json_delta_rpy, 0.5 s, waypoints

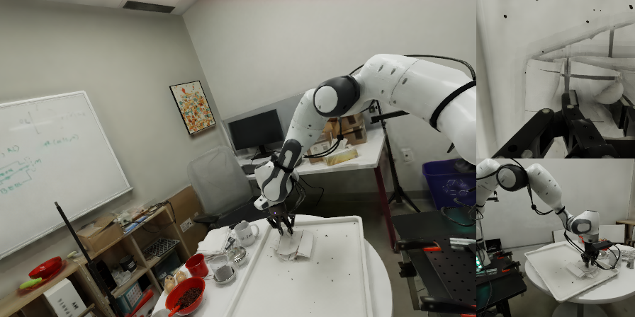R 596 -339 52, 0 0 -100, -99 11 0, 37. Camera 301 557 653, 39 -90 -21, -89 -31 -34

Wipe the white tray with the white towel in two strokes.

{"arm": {"position": {"x": 1.6, "y": 8.6, "z": 1.6}, "rotation": {"roll": 0.4, "pitch": -0.1, "yaw": 0.3}, "grip": 0.00}}
